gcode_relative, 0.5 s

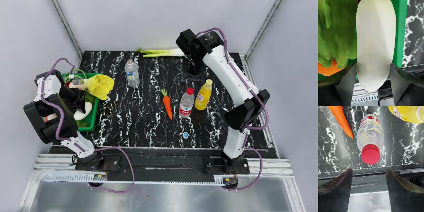R 287 -121 268, 29 -4 -96, -11 -99 1, 49. L 234 418 114, 18 -14 -97, -9 -99 13, 46. Camera -198 8 884, 52 1 -85, 2 -100 0

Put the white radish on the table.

T1 G91 G1 X0.0 Y0.0 Z0.0 A0.0 B0.0 C0.0 S49.7
T2 G91 G1 X1.8 Y0.4 Z-0.1 A0.4 B-0.2 C0.0 S0.0
